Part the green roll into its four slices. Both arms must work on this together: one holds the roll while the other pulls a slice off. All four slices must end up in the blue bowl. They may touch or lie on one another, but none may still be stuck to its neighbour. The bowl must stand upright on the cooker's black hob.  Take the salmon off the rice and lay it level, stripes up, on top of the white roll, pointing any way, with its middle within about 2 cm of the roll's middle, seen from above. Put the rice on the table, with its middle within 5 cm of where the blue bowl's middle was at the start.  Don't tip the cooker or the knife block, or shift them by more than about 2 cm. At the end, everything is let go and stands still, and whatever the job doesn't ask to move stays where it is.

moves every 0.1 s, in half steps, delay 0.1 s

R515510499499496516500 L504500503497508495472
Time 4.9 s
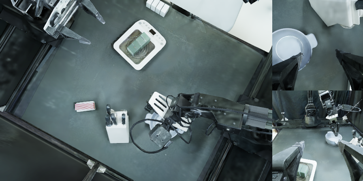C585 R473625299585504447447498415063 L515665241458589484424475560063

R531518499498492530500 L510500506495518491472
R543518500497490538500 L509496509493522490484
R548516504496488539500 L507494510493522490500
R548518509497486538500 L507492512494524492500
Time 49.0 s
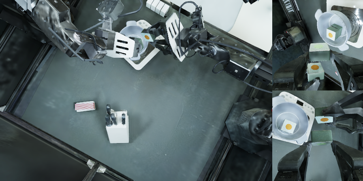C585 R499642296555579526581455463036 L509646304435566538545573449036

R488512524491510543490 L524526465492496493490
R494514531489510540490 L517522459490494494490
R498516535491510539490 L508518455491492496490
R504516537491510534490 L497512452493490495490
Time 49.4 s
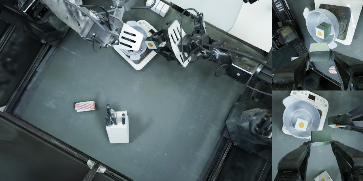C585 R497643300536592518586475456036 L512650299437570533549569446036

R506516537490512532490 L492510450491490496490
R510518540489512531490 L487502450492488498490
R513520541488514529490 L482496453491488500490
R513526541487514527490 L475488457492488502490
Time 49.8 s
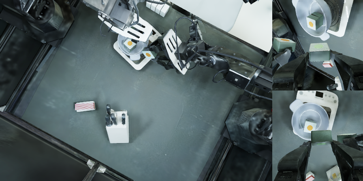C585 R497646306518598511584490446036 L509652291437573525554565446036

R514528540485516526490 L466480461492488502490
R515540537480518526490 L457474471492488502490
R514548535478520527490 L453472480492490502490
R511564526478518523490 L453476500492494502490
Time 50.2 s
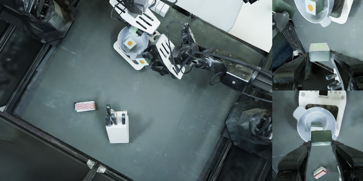C585 R499651312503600501575498434036 L503649285434574517557563447036

R509574513477516521490 L456476519493498504490
R505558504485510515490 L470486520
R497554499491502509490 L484492525
R493550495496498505490 L491498525496504500490
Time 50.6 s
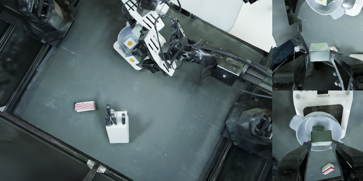C585 R501661314492599491567499426036 L496645286433573512558562447036

R491550496 L495498530496506502490
R489546497 L500500530498506501490
R488538495 L502500529
R490532494 L502498526
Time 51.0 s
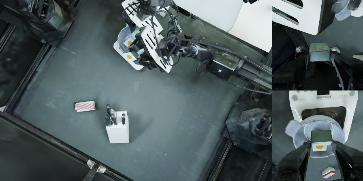C585 R501668314492599490567498426036 L494645288433573512557562446036

R490528494 L503500523498506501490
R488528495 L504500525
R488526495 L503502523
R488526495 L504502525
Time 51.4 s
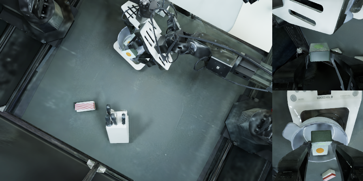C585 R500671313492599490567498426036 L493645291433573513557562445036

R488524495 L505502522
R491518496 L505500518
R491512496 L505500513
R491510496 L507498512
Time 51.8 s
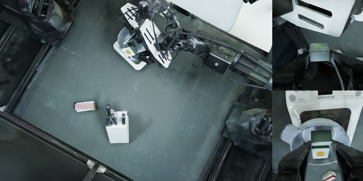C585 R500673313492599490567498426036 L493646292433573513556561444036

R491510496 L507498510
R493510495 L507498510
R495506498 L505500509
R496504500 L503500505
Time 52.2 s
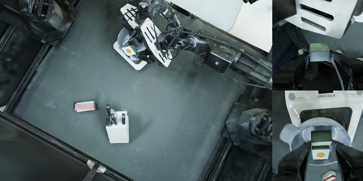C585 R499674313491599490568499426036 L493646293433573513556561444036

hold
hold
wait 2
R500500500500500500516
R500500500498500501516 L499500498500502500490
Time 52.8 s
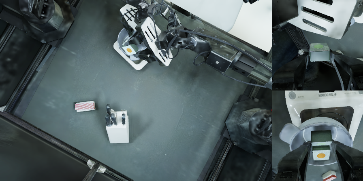C585 R499674313491599490568499426037 L494645294433573513555561444036

R503470501498500501513 L501488481493496495490
R505440504 L503474462485488492490
R510416506 L502464449480484492490
R513430507 L501470463486488496490
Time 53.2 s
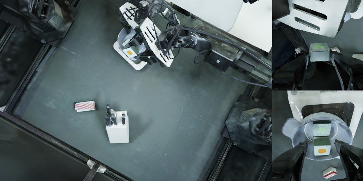C585 R497670312488599489567500426051 L494644290435576506560556443036

R494452501508500494508 L510462454483486493490
R473466496515504494508 L518454441474482489490
R476474493513506495500 L517462455480486492490
R464490483514508497500 L520468465482488491490
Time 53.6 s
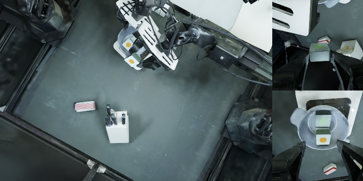C585 R496663312489599494567503426058 L496640282440580491569545443036

R454500481517506498500 L525470471478490489490
R447506473519510497500 L526472477478490489490
R449508468518512495500 L523484483480492488490
R454512468515512494500 L519496492482496487490
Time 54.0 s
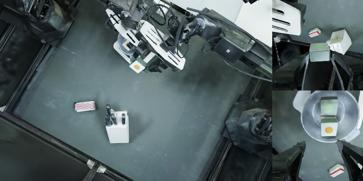C585 R487664308490599505564510424058 L500635277447582477576534444036

R456512469515510494500 L516500496483496489490
R459512470514510493500 L514502504485498490490
R463512468514512493500 L512504510486500491490
R464512467511512492500 L507506512489502492490
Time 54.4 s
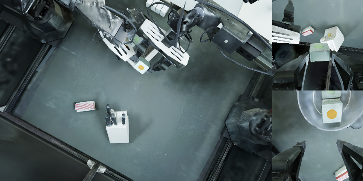C585 R479666302493599514560515422058 L503635277453583469579524444036

R466510466511512492500 L506506515489502492490
R469508467511512492500 L504508516490502494490
R469508467511512490500 L503508519490504494490
R470508464509512491500 L502510521490504494490
